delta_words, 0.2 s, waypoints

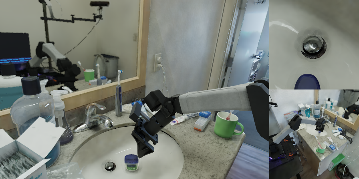R 45 440 526, -63 77 9, 14 0 99, 62. Camera 396, 1 34 94, 100 -4 0

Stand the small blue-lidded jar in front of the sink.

R left 19 down 17 near 1 tipnear 1 cw 1 tipright 1 close 1
